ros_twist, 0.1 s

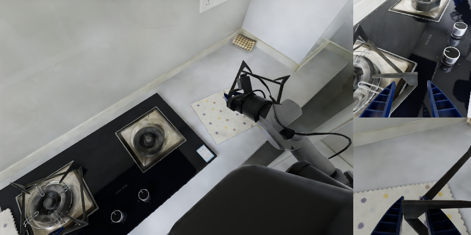R 378 -488 75, 79 -28 -55, -34 -94 -1, 28. L 325 289 76, 38 -76 -53, -90 -44 -1, 46. Camera 138 11 741, 39 -32 -87, -63 -77 0

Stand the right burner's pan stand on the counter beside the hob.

right_twist: {linear: {x: 0.002, y: -0.150, z: -0.004}, angular: {x: 0.00, y: -0.05, z: -0.45}}
right_gripper: {position: 0.000}
left_twist: {linear: {x: 0.003, y: -0.001, z: 0.005}, angular: {x: 0.00, y: 0.00, z: 0.00}}
left_gripper: {position: 0.046}
